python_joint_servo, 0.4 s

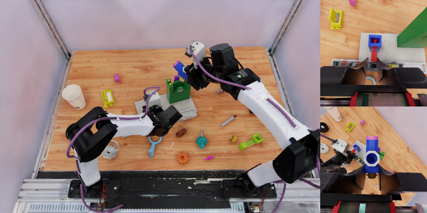R joints 27 83 80 -31 -15 -16, 356 -86 273, 59 60 -54, 75 -66 9, 34. L joints -54 105 58 -17 -55 -60, 313 79 59, 81 28 -52, 33 -94 -1, 25. Camera -179 3 955, 51 4 -86, 1 -100 -4
right.servo_j([0.471, 1.447, 1.391, -0.538, -0.265, -0.277])
right.gripper.move(0.034)
left.servo_j([-0.946, 1.826, 1.006, -0.301, -0.966, -1.039])
left.gripper.move(0.025)

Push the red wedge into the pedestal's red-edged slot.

right.gripper.move(0.000)
left.servo_j([-0.926, 1.796, 1.002, -0.231, -0.940, -0.938])
left.gripper.move(0.024)
